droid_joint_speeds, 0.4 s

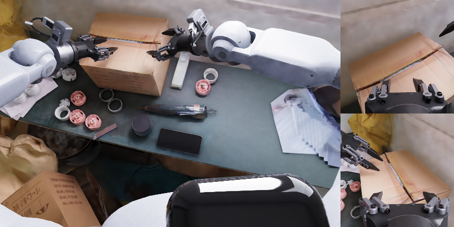R joints 25 53 -73 91 88 -21 -2, 618 46 254, 50 65 -58, 79 -61 0, 89. L joints 134 34 -76 -89 -89 8 11, 640 199 232, 58 -52 -63, -69 -73 -3, 50. Camera 57 41 989, 39 -3 -92, -8 -100 0

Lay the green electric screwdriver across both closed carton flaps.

[-0.04, -0.61, 0.07, 0.44, -0.18, -0.03, -0.12, 0.01, -0.20, -0.15, 0.15, -0.48, 0.51, -0.03, 0.04, 0.28]
